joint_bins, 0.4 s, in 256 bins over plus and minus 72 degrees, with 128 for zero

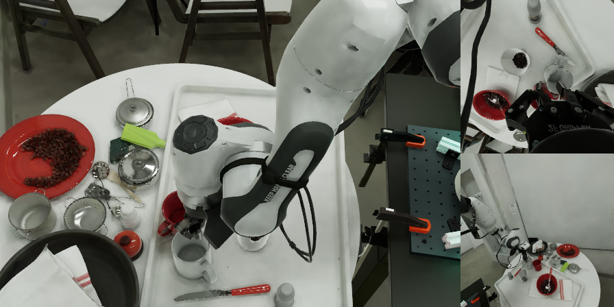R joints 17 41 -3 -118 6 159 46, 558 124 141, 0 -1 -100, 60 80 -1, 38. Camera 441 567 1132, 8 -53 -84, -99 -14 0

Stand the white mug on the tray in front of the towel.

127 139 129 135 129 132 127 116
